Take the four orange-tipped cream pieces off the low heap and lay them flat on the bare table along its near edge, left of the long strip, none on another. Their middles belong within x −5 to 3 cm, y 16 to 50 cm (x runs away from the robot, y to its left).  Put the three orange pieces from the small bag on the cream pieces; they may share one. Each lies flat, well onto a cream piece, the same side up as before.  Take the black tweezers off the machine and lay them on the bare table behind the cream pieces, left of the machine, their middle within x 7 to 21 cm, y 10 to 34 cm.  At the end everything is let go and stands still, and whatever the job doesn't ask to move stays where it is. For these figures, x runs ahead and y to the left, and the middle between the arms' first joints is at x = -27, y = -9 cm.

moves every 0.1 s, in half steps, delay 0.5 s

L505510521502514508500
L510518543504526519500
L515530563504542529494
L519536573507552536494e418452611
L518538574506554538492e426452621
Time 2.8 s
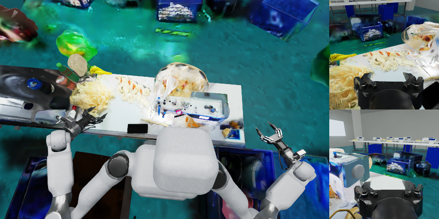C571 R652736307456525586589500546088e614720184 L402738330537559572588501453089e392702190

L515540568506554538495
L513534567506554538494
L510534564506554538500
L511530565508556539495
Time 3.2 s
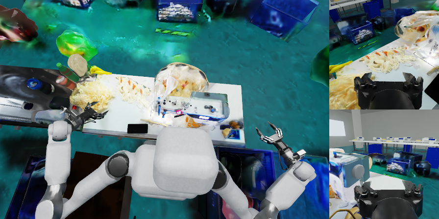C571 R652736307456525586589500546088e614720184 L405741340543563565573518435086e382698203

L511528563508554539500
L512526561508554539495
L512526561508554539500
L514526562508554539494
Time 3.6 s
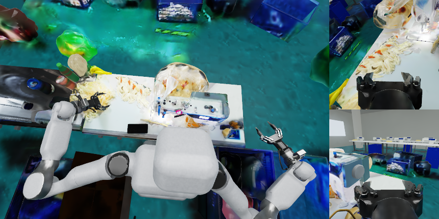C571 R652736307456525586589500546088e614720184 L408749354547573550533538414078e370690228

L512526561508554539500
L513528564508554539494
L513530564508554539500
L514530565506554538495
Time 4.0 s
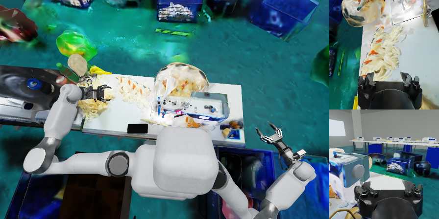C571 R652736307456525586589500546088e614720184 L411755367541584536484546412073e367686252

L516532566506554538500
L515532563505550535495
L514530558506544531500
L510522543504530522500
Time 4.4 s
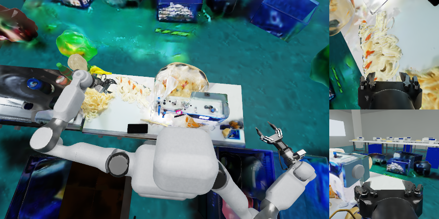C571 R652736307456525586589500546088e614720184 L413760380528592527438539432067e370683274

L508516527501518513500
L505516528501518513500
L505518532502522516500e540432544
L501514534502524518495
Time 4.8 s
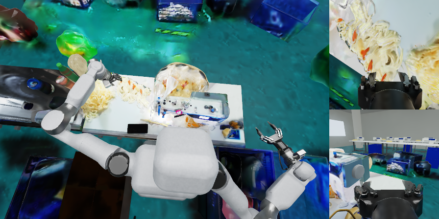C571 R652736307456525586589500546088e614720184 L416766394512596525409520463062e378681291

L494512537504522519495
L494508520501512513500
L498504503
hold
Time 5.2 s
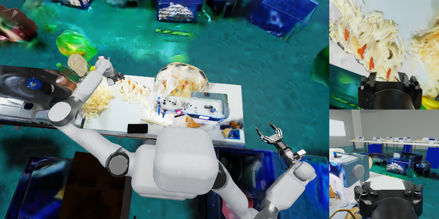C571 R652736307456525586589500546088e614720184 L419770401506597526403511480061e383678300

hold
hold
hold
L503522502500504500500
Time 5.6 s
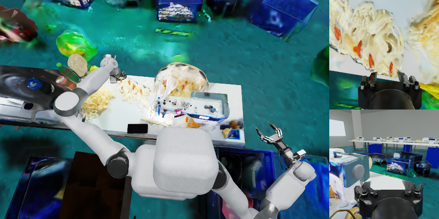C571 R652736307456525586589500546088e614720184 L419772406500596527400502492056e391669308

L507542504500508500500
L504550505
L502542508e523496523
L500532507e523486520
L492524502
L493512500
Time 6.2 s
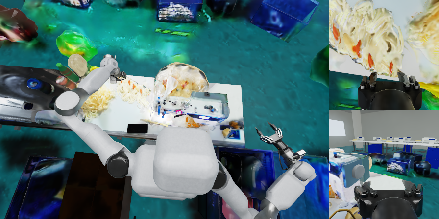C571 R652736307456525586589500546088e614720184 L419774407500596527400502494056e392669309

L497506501
L497504501
hold
hold
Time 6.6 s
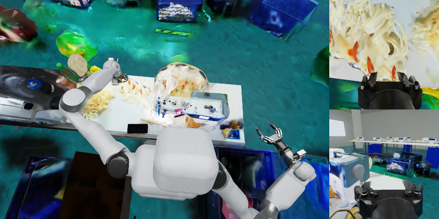C571 R652736307456525586589500546088e614720184 L420782408501596527400502496056e395670312

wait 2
L498498499502500501470
L498494499500500500470
L499498497498500499479
L501500496498500499490e506488502
L501500496500500500490e506488502
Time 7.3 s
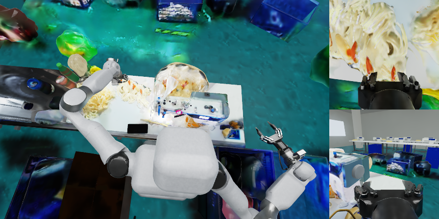C571 R652736307456525586589500546088e614720184 L420783408501596527400502495056e396670312

L501500496499500502490
hold
hold
hold
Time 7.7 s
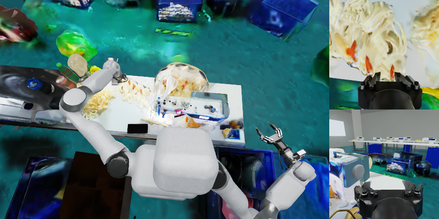C571 R652736307456525586589500546088e614720184 L419782408500596527400501496037e396670312

hold
L499474487
L496450473
L476452438501496498490
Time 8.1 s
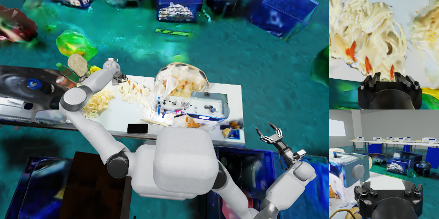C571 R652736307456525586589500546088e614720184 L419782408500596527400501495037e396668313

L461470404501492498490e438464413
L454492382501490498490e433476399
L456496379500492500490
L456500379500492500490
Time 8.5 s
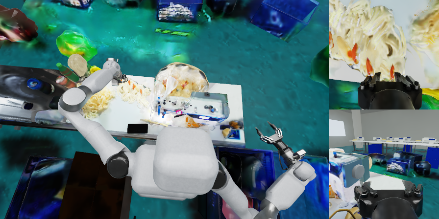C571 R652736307456525586589500546088e614720184 L419780406500596526400501495037e394666310

L458500383501490498490
L464500396501492498490
L472498409502494497490
L484496441502496497490
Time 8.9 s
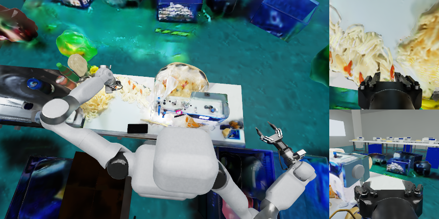C571 R652736307456525586589500546088e614720184 L411775386498596527401501490037e383663293

L495498465e489568442
L491494477503498499490
L491498474
L490498476499498497490
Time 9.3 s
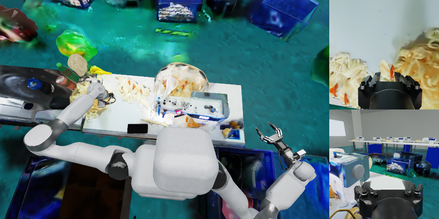C571 R652736307456525586589500546088e614720184 L401775363495596526401500484038e370673268

L486500474
L481500463498498499490
L478500454
L465500426500496500490
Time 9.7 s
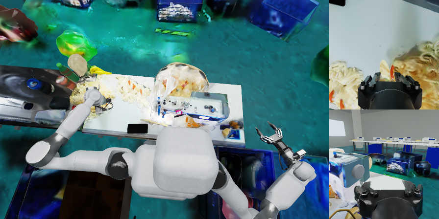C571 R652736307456525586589500546088e614720184 L399775355495596527402501481038e367687255

L453502401499492502490
L449508389499490502490
L456510393500492500490
L468530418498494499490
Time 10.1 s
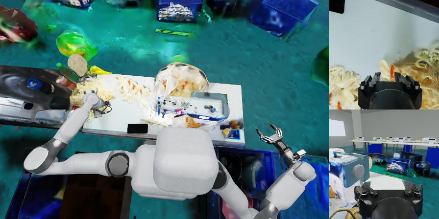C571 R652736307456525586589500546088e614720184 L396775349496596527402502479038e367686247

L478548447497496501490
L491554474
L494552487e497524501
L498532496500498500514e498526499
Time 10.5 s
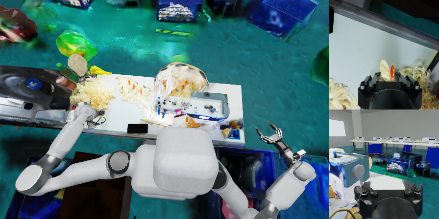C571 R652736307456525586589500546088e614720184 L388776330495596527403502475038e370680229

L501508503503498499511
L496500502502498501508
L496502499
hold
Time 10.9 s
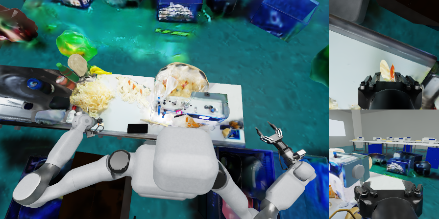C571 R652736307456525586589500546088e614720184 L384785321494596526404501473038e372678221

hold
hold
hold
hold
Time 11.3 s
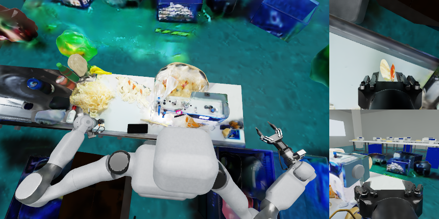C571 R652736307456525586589500546088e614720184 L384787321494596526404501472047e372680221

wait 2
L500474500
L500446500
L514428536502502501500
L531430562
L554458592502506501500
L564482606502506501500
L571494613
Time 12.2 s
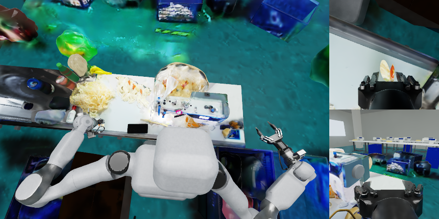C571 R652736307456525586589500546088e614720184 L385785320494597525404501472047e372680221

L568494613503504499500
L568494613
L567492615502504501500
L570492614502504501505
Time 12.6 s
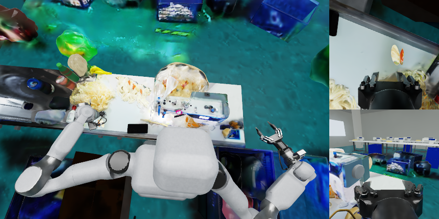C571 R652736307456525586589500546088e614720184 L393774333494597525404501473047e369681232

L570492614503504499505e533490630
L568492613e543478626
L561490613501502503500
L562494612501502503500
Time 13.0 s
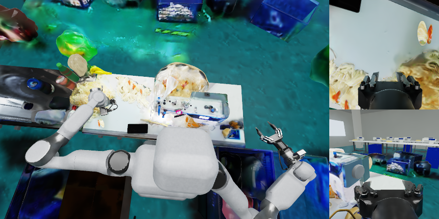C571 R652736307456525586589500546088e614720184 L407774355495597525403501476047e368686260

L562494609502502501500
L547494584
L534494564501502498500
L514498533e524486528
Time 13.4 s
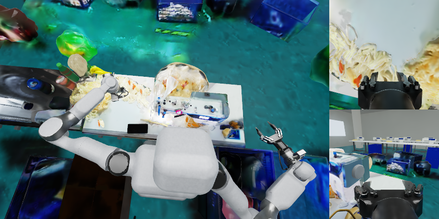C571 R652736307456525586589500546088e614720184 L423773377496596526402502479051e375686286

L504498512e509486511
L495498504
hold
hold
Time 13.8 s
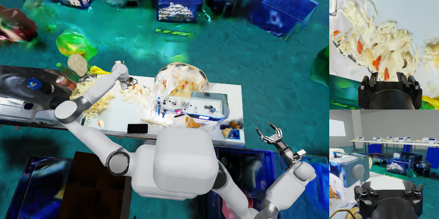C571 R652736307456525586589500546088e614720184 L434772396497596526402502482052e386685304

hold
hold
hold
hold
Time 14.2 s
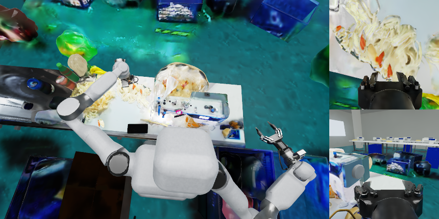C571 R652736307456525586589500546088e614720184 L436772399497596526402502482052e388684307

L498520506501494503500
L495540511501490503500
L496554507497492501500
L493552507498492499500
L494530506500494500473
L498512499500498500473e504492505
L500500500500500500482e503488502
L498500499500500500491
L501500498500500500491
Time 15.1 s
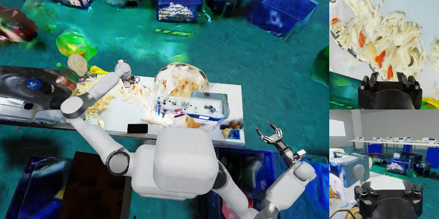C571 R652736307456525586589500546088e614720184 L435778401495596527403501477052e390686309

L501502498500500500491
hold
hold
hold
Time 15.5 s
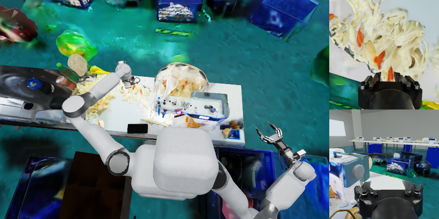C571 R652736307456525586589500546088e614720184 L434782402494596527403502474035e391686311

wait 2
L497474486
L495450472
L475452437
L459468403
L445490381
L448498381
L446500379500498500490
L448500381
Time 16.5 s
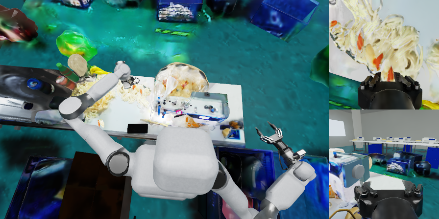C571 R652736307456525586589500546088e614720184 L433776397494596526403501474035e387684306

L448500381
L447500378
L449500379
L449500382498498499490
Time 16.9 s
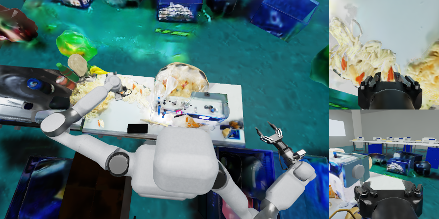C571 R652736307456525586589500546088e614720184 L422774374494596527404502474035e374683284

L450506384
L451510390
L466530417
L478548447
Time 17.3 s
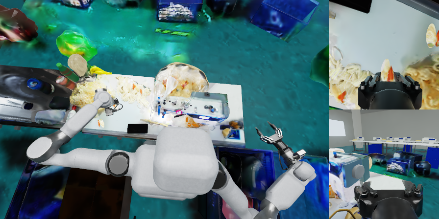C571 R652736307456525586589500546088e614720184 L410774349494596527404501473035e368686256

L491556470
L496556485
L499534494498498499514e494482516
L499512494497500501511e498484511
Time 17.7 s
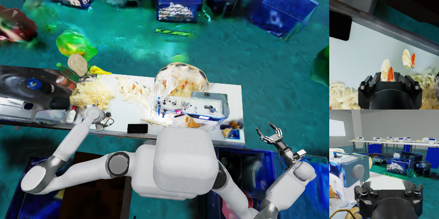C571 R652736307456525586589500546088e614720184 L400776328494596527404501472035e369688229

L497500498499500502508
hold
hold
hold
